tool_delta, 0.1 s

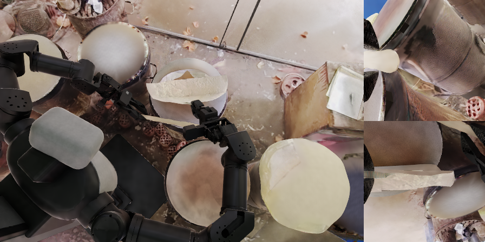R 48 1014 331, -40 65 64, -2 -71 70, 9. L -179 1172 321, 67 59 -44, 19 45 88, 27. Camera 1262, 0 97 25, 100 0 0

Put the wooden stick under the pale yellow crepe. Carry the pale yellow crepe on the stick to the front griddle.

R500495501500500500491 L496489505504504507473
